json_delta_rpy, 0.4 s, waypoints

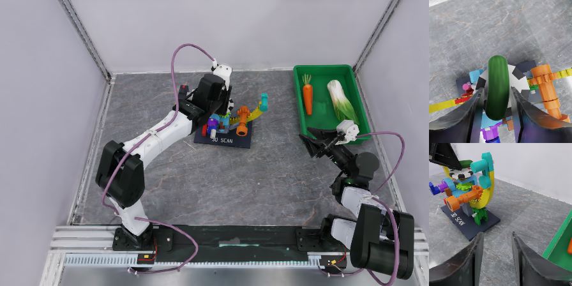R 295 -234 202, 75 64 15, 65 -76 0, 33. L 429 37 197, 79 -31 -53, -36 -93 0, 32. Camera -149 24 948, 48 4 -88, 1 -100 -4

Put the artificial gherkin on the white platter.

{"right": {"position": {"x": 0.0, "y": 0.0, "z": 0.1}}, "left": {"position": {"x": -4.0, "y": -5.2, "z": 6.9}, "rotation": {"roll": -0.1, "pitch": -1.3, "yaw": -1.1}, "grip": 0.11}}
